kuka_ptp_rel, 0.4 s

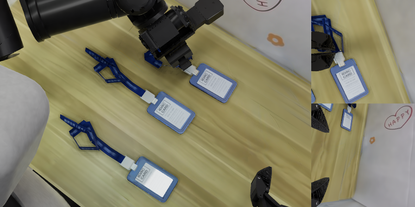R joints 20 -7 -28 -153 18 71 59, 370 -342 215, 77 20 -61, 24 -97 0, 92. L joints -51 6 -48 -61 87 69 53, 507 -6 37, 26 -11 -96, -37 -93 0, 2. Camera 144 -185 946, 24 18 -95, 59 -81 0

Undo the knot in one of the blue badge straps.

L: PTP_REL {A1 1.71, A2 -0.63, A3 0.84, A4 -0.10, A5 8.09, A6 -6.61, A7 8.79}
L: GRIP(0.0)
